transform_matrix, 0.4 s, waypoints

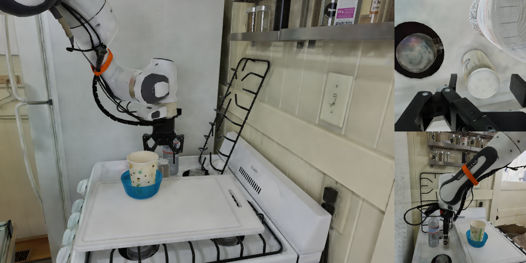R 560 256 88, 1 0 -100, 90 -43 1, 67. Camera 260 -548 490, 44 84 -32, 89 -45 5
matrix: 0.430 0.903 0.007 0.560 0.903 -0.430 -0.004 0.256 0.000 0.008 -1.000 0.088; gripper: 0.067

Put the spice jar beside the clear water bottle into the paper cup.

matrix: 0.427 0.904 -0.003 0.559 0.904 -0.427 -0.008 0.256 -0.008 0.001 -1.000 0.087; gripper: 0.039
